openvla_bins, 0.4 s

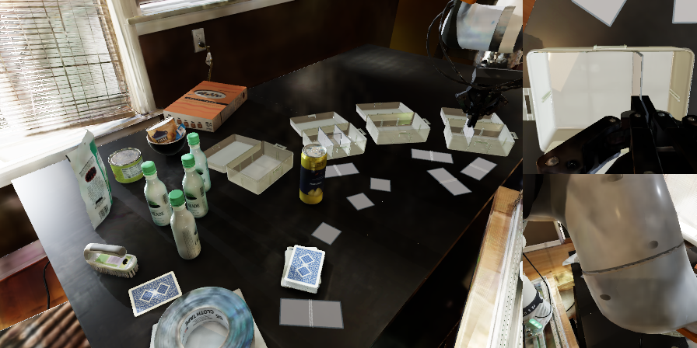R 616 -151 954, 3 81 58, -95 -16 27, 5. Camera 546, -3 -80 -60

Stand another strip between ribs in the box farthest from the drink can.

128 134 133 128 128 128 0
